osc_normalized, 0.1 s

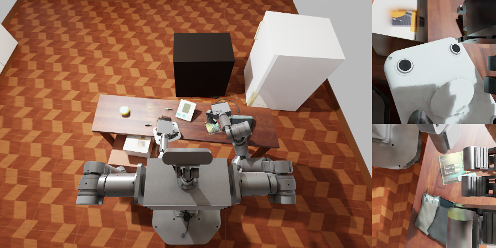R 423 -188 196, -26 0 -97, -85 47 23, 15, tips -60 -78 126, -61 -97 121, -37 -114 121, -6 -90 64. L 426 141 39, -7 9 -99, 90 44 -2, 87, tips -59 66 140, -77 162 130, -57 190 129, -11 105 32. Camera -151 7 1247, 46 -1 -89, -1 -100 0

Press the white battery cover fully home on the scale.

[0.000, 0.000, 0.000, 0.000, 0.000, 0.000, 0.74, 0.000, 0.000, 0.000, 0.000, 0.000, 0.000, 0.000, 0.000, 0.000, 0.000, 0.000, 0.000, 0.000, -0.001, 0.040, 0.003, 0.001, -0.006, -0.44, 0.000, 0.000, 0.000, 0.000, 0.000, 0.000, 0.000, 0.000, 0.000, 0.000, 0.000, 0.000]
